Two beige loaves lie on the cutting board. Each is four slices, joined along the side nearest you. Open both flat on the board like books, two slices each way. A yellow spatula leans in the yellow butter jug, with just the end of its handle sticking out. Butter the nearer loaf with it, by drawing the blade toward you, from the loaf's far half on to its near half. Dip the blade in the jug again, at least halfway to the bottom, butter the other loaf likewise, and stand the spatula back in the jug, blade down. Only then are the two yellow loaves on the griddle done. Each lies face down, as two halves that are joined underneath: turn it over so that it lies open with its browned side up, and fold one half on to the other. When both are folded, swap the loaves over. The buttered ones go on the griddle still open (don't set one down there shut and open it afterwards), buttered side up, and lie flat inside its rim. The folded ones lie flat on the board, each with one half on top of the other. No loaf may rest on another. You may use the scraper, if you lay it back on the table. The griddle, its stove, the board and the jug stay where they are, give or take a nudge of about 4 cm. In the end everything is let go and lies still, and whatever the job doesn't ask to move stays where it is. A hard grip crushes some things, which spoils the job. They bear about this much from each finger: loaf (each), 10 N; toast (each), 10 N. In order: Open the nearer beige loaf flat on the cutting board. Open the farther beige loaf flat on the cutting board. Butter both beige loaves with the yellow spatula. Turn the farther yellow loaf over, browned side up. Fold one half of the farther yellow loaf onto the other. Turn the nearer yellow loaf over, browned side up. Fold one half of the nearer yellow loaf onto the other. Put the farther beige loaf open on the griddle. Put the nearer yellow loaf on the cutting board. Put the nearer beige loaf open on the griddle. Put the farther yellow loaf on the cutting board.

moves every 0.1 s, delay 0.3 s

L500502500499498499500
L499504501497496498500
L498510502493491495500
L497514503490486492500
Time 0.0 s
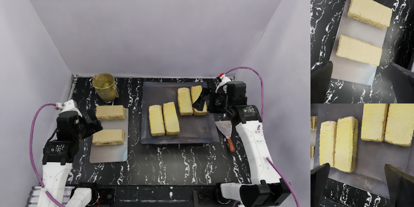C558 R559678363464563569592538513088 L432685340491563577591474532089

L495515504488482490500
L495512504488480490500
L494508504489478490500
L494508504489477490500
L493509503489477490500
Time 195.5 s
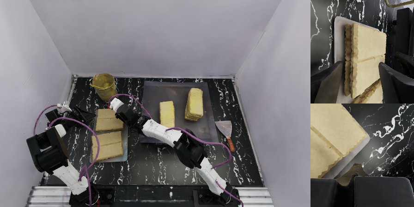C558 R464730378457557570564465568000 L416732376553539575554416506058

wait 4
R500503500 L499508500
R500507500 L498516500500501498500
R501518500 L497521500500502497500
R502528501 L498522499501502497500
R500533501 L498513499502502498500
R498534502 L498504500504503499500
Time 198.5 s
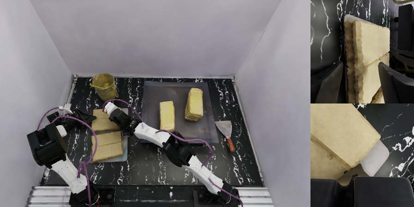C558 R455743382458555572565463567000 L416739376557535574550414502057

R494501491 L500503499
R496501495 L500503499
L500503499
R501501502 L499503499
R501501502 L500503499
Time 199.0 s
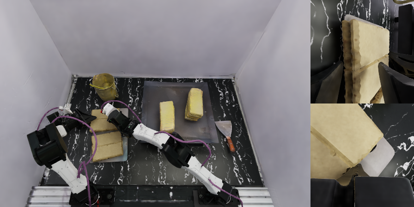C558 R452743379458556571565464567000 L416739376557535574550414502057

R501501502 L499502500
R502501502 L500503499
R502501502 L500503499
R502501502 L500503499
R502501502 L499503499
R502500502 L499503499
R502500502 L500503499
L500503500
R498501501 L500503499
R494501500 L499503499
R494501500 L499503499
R496500500 L500503499
R498501500 L500501499
R498501499 L500499500499499498500
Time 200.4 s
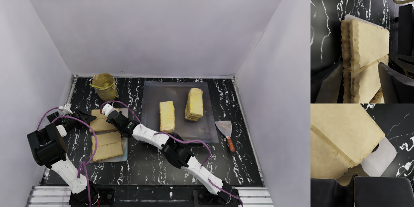C558 R452743379458556571565464567000 L416739376557535574550414502056

R498501499 L500495499499499495500
R498500499 L500490499499499493500
R498500499 L502485500500499490500
R498501499 L504480499500500487500
L508475500501500486500
L512471500503501485500
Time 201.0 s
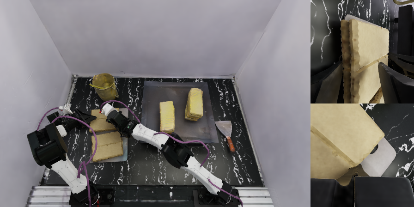C558 R452743379458556571565464567000 L415739376557536574549413504056

L513471499505503487500
L516468499507504487500
L517466499508506488500
L520464499508507489500
L520463499509508490500
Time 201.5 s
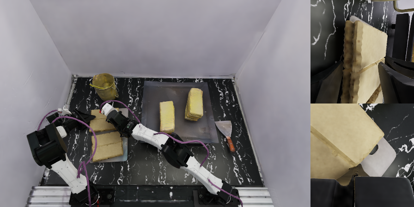C558 R451743379458556571565464567000 L414739377554536576543410513057

L522464499509509490495
L525464498510509490495
L524467498510510490495
L523468499511511490494
L522468499510512491495
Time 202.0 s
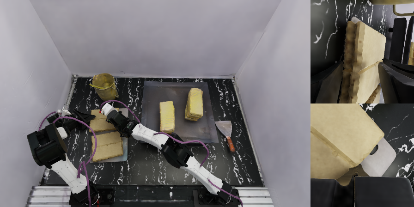C558 R451743379458556571565464567000 L414739377552536578540409515055

L522468499510512492494
L522469498510512492494
L521469498510512492495
L521469498510512492494
L521469498510512492494
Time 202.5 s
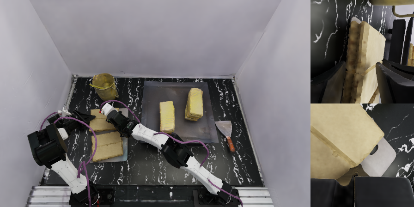C558 R451743379458556571565464567000 L415739377551535578538409516046

L520469498510511492495
L519471496509511492494
L519474494508511492494
L516477492507511493494
L514483492505509494494
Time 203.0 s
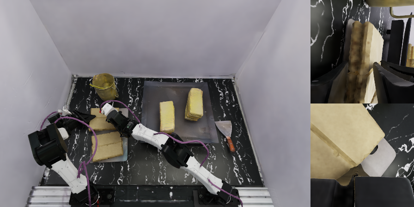C558 R452743379458556572565464566000 L416737378552532579537408513039

L510490492503507496494
L502496495502503498494
L496499497501500500494
L494500499501500501494
L494500499501499501495
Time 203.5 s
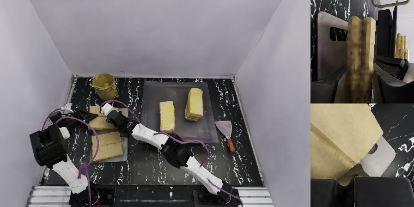C558 R452743379459556572565464566000 L421731377561525575532405505031

L495500500501500501495
L497500500501500501507
L498500500
hold
hold
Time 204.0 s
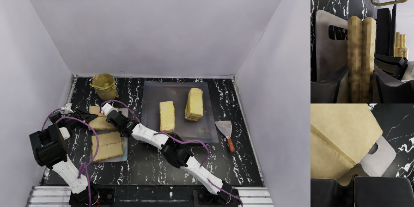C558 R451743379458556571565464567000 L421731376562524575532405504028

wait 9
R502495500
R503490499
R505475497
R508461496
R508461496
R513448497
R516434502
R518428507503503503500
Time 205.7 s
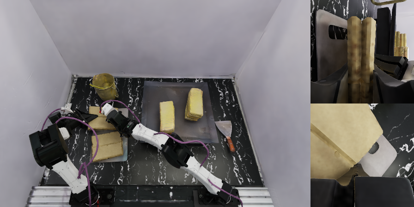C558 R452743378458559569563465569000 L421731376562524575532405504028

R527425516504505504500 L498495501500499499500
R525436518505505504500 L499495501
R533440524505507503500 L498491501
R543443530504508502500 L498487501500500497500
R542451530504508501500 L498487501
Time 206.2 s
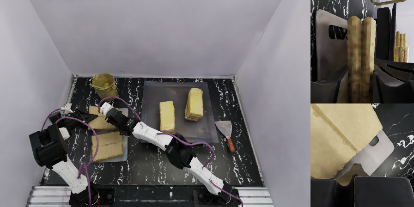C558 R453732374455561565560467573000 L421731376562524575532405503028

R555443534504509501500 L497471503500500495500
R544446528505508502500 L497472504500500495500
R553439528505508501500 L497456505501500493500
R541443525506507502500 L497464504501500494500
R553441525505507501500 L501453509500500493500
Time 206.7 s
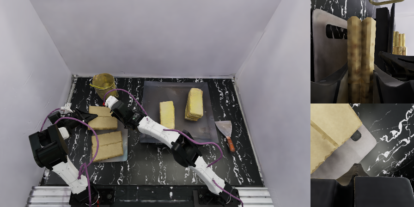C558 R461727378457563565563469571000 L421729376562524575531405504028

R545449522505506501500 L501465508499500494500
R558445522504507500500 L504452513499500494500
R547450520505506500500 L503464510499500495500
R551450517505507500500 L507461512498500495500
R553448517506507500500 L509460513498500496500
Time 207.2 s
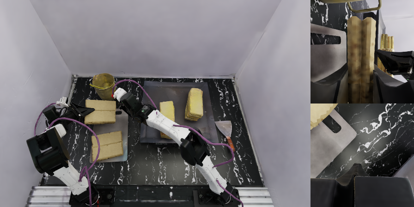C558 R471717383459563566566471569000 L420716379562520576528404502028

R559449514505507500500 L510457515497500495500
R551452514505506500500 L508465513498499496500
R553450514506507500500 L510468514498498497500
R554451512506507500500 L513472514497498497500
R560453508504506499500 L517470518497498498500
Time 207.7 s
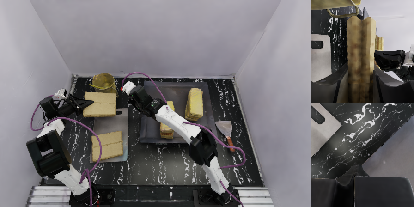C558 R485708386461565566569473567000 L422700383565517574525403500028

R553457508505506499500 L513473515498497499500
R555455507505506500500 L517475515499497499500
R556457504505507500500 L520479515499496499500
R561459501504507499500 L526479518499497499500
R553461503505506499500 L521482516499497500500
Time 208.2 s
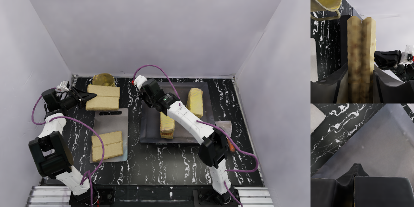C558 R498700387463564567572474564000 L428693387566518573524403501028

R554460501505506499500 L524482517501496500500
R555461498505506499500 L527485517501495501500
R561463493504507499500 L534487519501496501500
R554466496504506499500 L528487517502496501500
R554465494505507499500 L528486518504496501500
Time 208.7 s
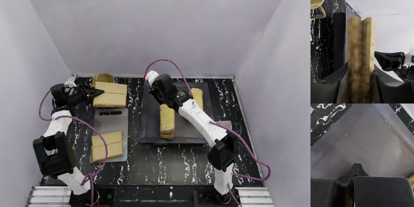C558 R510693386465565567574476563000 L439691390567520572524403505028

R554466492505506499500 L528485521505495501500
R559469487504506498500 L533484524505495501500
R552471490504506498500 L526484522505495501500
R552469488505507499500 L529486522505495501500
R552471485504506499500 L529490524505494500500
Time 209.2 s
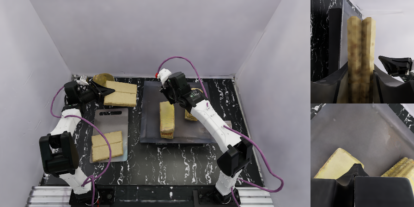C558 R524687382467566567577478560000 L453691393568523569526404506028

R557475480503507498500 L534493527504494500500
R550476485503506498500 L526493526504495500500
R550476482504506498500 L529494527503495500500
R548479478504506498500 L529496528503494500500
R554482473502507498500 L536497529503494500500
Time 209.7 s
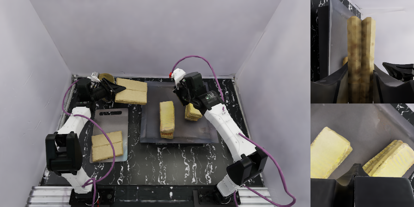C558 R538681377469566568580479556000 L468689395570523568528404504028

R547482479503506498500 L528498526502494499500
R546480477504506498500 L531499525502495499500
R544484473503506498500 L531498526502494499500
R549489467502507498500 L536496529503494499500
R542488474503506498500 L528497526502494499500
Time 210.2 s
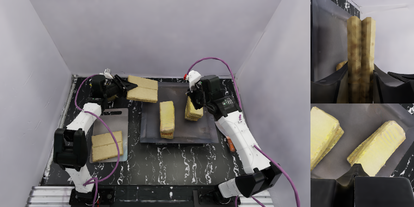C558 R549677370470565570582481553000 L482689398570524567530405503028

R541488471503506498500 L531500523501495499500
R539490469503506498500 L531502523501495499500
R543495463501507498500 L536503525501494500500
R537494470502506498500 L529503522502494499500
R527493480503504497500 L529512516501494500500
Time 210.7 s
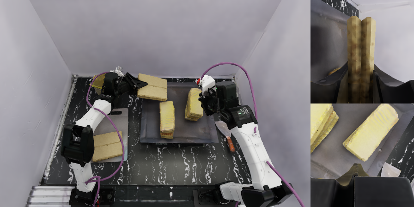C558 R560675360472565570585483550000 L494689403570525567532405502028

R517496491502503497500 L527520514501494502500
R514500496501503496500 L528524514502494503500
R515500497501503496500 L530534512503495504500
R515499498502503496500 L527538511504496504500
R514499498502503496500 L518527510506496503500
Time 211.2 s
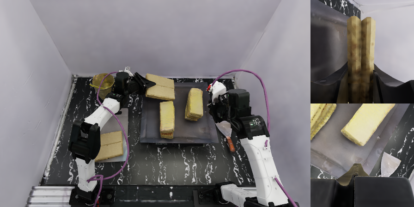C558 R565673353473565571586484548000 L505694404569529567535406504028

R510497498502503497500 L512528510506497502500
R506495498502502498500 L507530509505497502500
R504496500 L505529509505497502500
R502498501 L504529508504497502500
R501499501 L503520508504497501538
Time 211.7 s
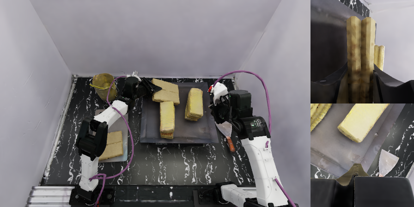C558 R568674352475565572587482546000 L511703405567531567539408504028

L503513507504497500538
L503512507504497500529
L502514506502497501500
L502515506502497501500
L502516505501497501500
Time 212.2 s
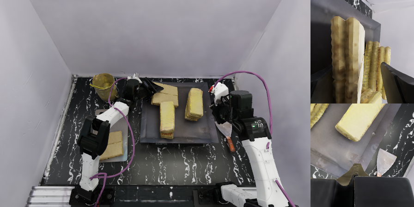C558 R569673352477565572587481545000 L512707405567531568540408502065

L502516505501497501500
L501515503500497504500
L500509502500498506500
L500502502501499511514
L500500501501499516514
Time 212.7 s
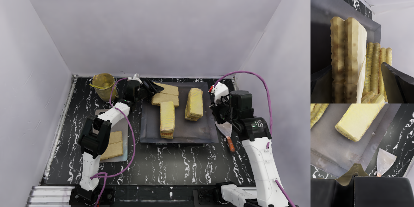C558 R569673352477565572587481545000 L512709406566530569540408502066

L498500502501499521518
L495498503501499524509
L488501503500499526506
L480506503499499526500
L473504503499499523500
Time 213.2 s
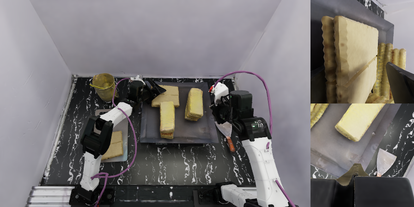C558 R569673352477565572587480545000 L514713406560539570555416500087

L469501502499499519500
L469489502499499514500
L469479500498498511500
L466465499498497509500
L464452498498497507500
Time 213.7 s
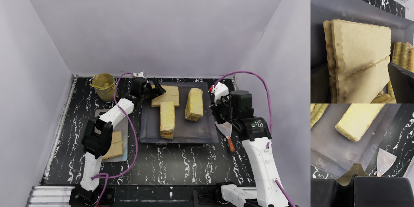C558 R569673352477565572587480545000 L512714406552550569571429497087

L465440491500498507500
L466431484501499508500
L465430477501499510500
L471442479501499508500
L476454470499499509500
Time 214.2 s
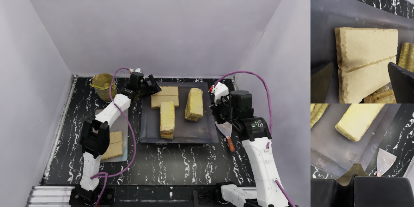C558 R569673352477565572587480545000 L503708406546557568578438500087

L481465460497498511500
L485468452497498512500
L487470461498498509500
L495474456499499509500
L498486454498499510500
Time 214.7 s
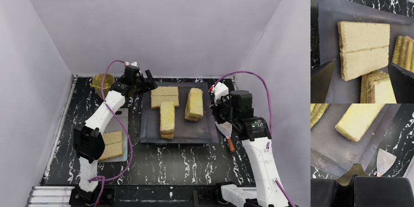C558 R569673352477565572587480545000 L498695400541561568583444499087

L500495448496498512500
L499497455496498511500
L499494457497497510500
L498493458498496510500
L499496452497495512500
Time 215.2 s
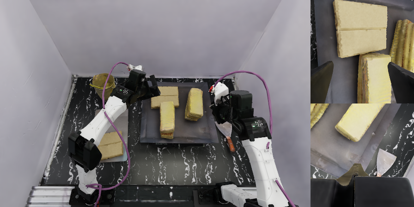C558 R569673352477565572587481545000 L503690384536565567589454496087

L497495459497495510500
L500497460497495509500
L500502463497494510500
L502505462497493511500
L499504467498493509500
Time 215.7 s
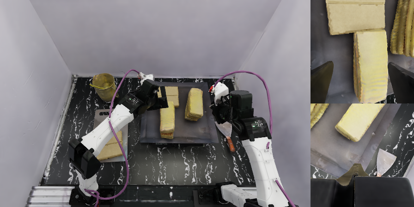C558 R569673352477565572587481545000 L511690370532568566593464493087

L499506472498494509500
L496507481498493508500
L494509485497492508500
L494510488497493508500
L496510489497494507500
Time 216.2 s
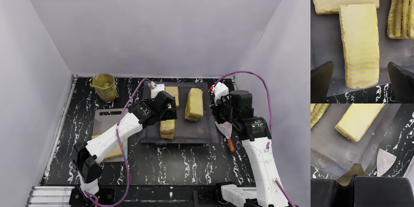C558 R569673352477565572587481545000 L518692359527570566595471492087

L496506491498494506500
L495501494499494505500
L494499495499494505500
L495499496499494505500
L495500495499495505500
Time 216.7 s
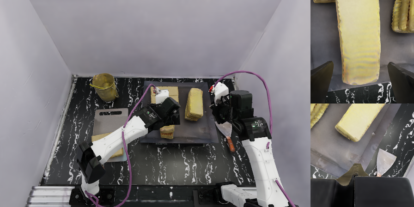C558 R569673352477565572587481545000 L520697355521573565597477495087

L493500496499495504500
L490499497499495504500
L488497499499495503500
L488497500499495503500
L488496499499495503500
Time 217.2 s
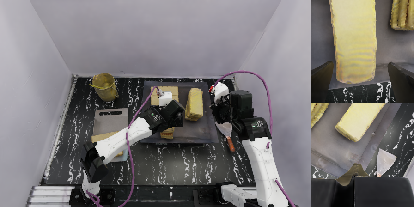C558 R569673352477565572587481545000 L523698353519573565598479495087

L488497499499495503500
L489497500499496503500
L491499500499497503500
L493500499
L496502499
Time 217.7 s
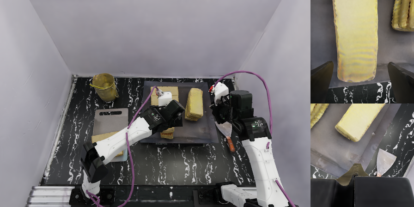C558 R569673352477565572587481545000 L521697353517573566598480498087

L499502500
hold
hold
hold
L501498500
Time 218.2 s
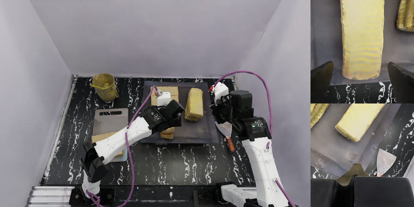C558 R569673352477565572587481545000 L520697353514575565598482499087

L501498500
L501498500
L501498500
L501498500
L501498500
L501499500
L502500500
L503503501499501499500
L503505501497502498500
L505511503495503498500
L507517503493505498500
L507522506491505499500
L507526507491505500500
L508525507491506500500
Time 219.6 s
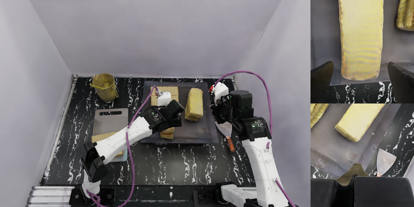C558 R569673352477565572587481545000 L520698353515576564598481499087

L508523506492506500500
L508521506493505499500
L508520508494505499500
L507521508494504499500
L507521509494504499500
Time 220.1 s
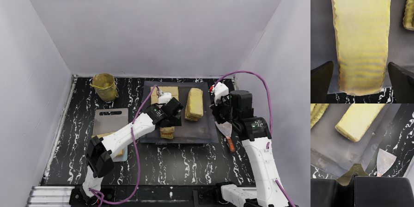C558 R569673352477565572587481545000 L522706356516581557598482498087

L506520508494504499500
L506518507494504499500
L505515505495504498500
L505510503496504498500
L504509502497503499500
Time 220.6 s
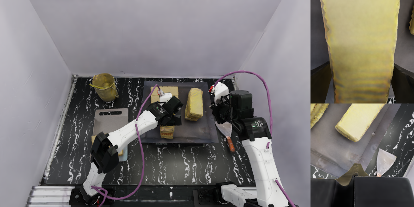C558 R569673352477565572587481545000 L523714359516585551598482499087

L503510503497503499500
L503513504497503500500
L502514504496503500500
L502512504497503500500
L502508503497503499500
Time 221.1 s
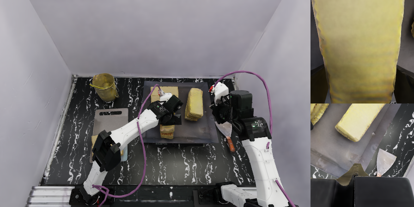C558 R569673352477565572587481545000 L524717360517586549598482498087

L503505501498503499500
L503503501498503499500
L503503501
L502503500498502499500
L501505499498502500500
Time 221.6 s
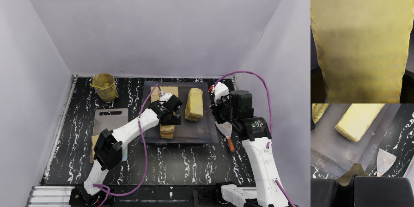C558 R569673352477565572587481545000 L524719361516586548598482498087

L500505499
L500504500
L500503500
hold
hold
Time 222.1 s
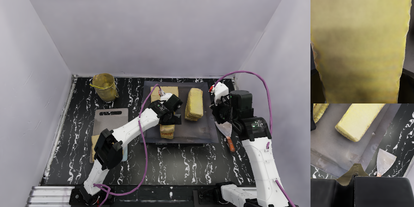C558 R569673352477565572587481545000 L524719361518587546598482497087

hold
L500499500500500500495
L500500500500500500495
L500500500500500500494
L499500500500500500494
L499500500500500500495
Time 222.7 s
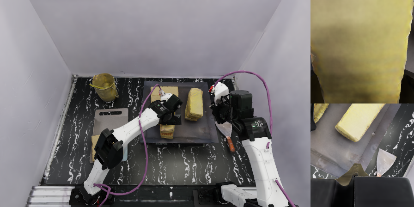C558 R569673352477565572587481545000 L524719361518587546598481497083

L499500500500500500494
L500500500500500500494
L500500500500500500494
L500500499500500500494
L501500499500500500494
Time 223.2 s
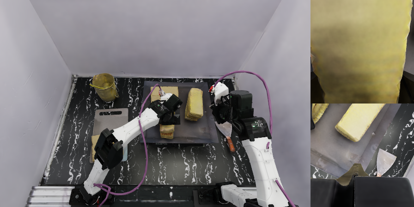C558 R569673352477565572587481545000 L524719362518587546598481497075

L501500499500500500494
L501500498500500500494
L501500498500500500494
L501500499500500500494
L500500499500500500507
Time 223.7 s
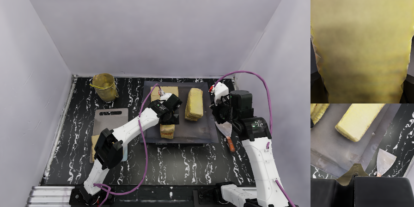C558 R569673352477565572587481545000 L524719362518587546598481497069

hold
L500498499
L499497499
L498490498
L496484498
